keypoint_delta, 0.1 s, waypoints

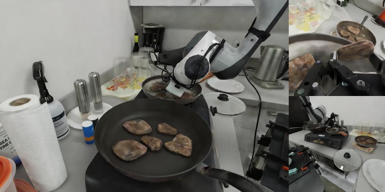R 155 300 745, 2 44 90, 96 -27 11, 69. Camera 481, 0 48 88, 100 -1 0

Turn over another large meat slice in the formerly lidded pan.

R496502504476500498513494503
